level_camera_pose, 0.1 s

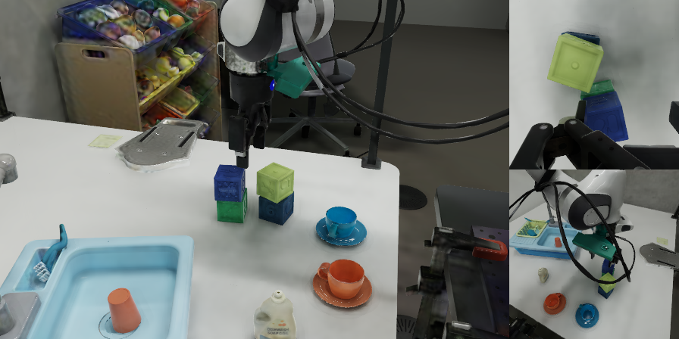R -6 411 761, -1 100 -1, -36 -2 -93, 81. Camera 569, 0 50 87, 100 0 0
R499603440499600499464498407081

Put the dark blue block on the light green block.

R490603447500600499483499401080
